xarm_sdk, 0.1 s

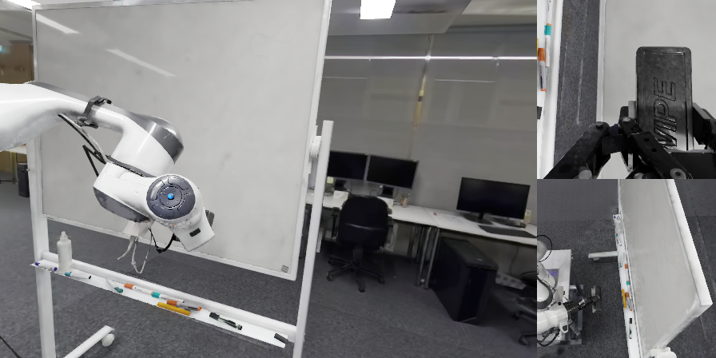R 399 -313 441, 78 46 -42, 46 2 89, 50. Camera -188 -732 699, 93 32 -19, 34 -94 10
arm.set_servo_cartesian([399.2, -313.0, 441.1, 115.3, -11.1, 115.1])
arm.set_gripper_position(489)

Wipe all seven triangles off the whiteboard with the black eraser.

arm.set_servo_cartesian([368.8, -316.5, 428.0, 119.7, -13.0, 114.5])
arm.set_gripper_position(95)
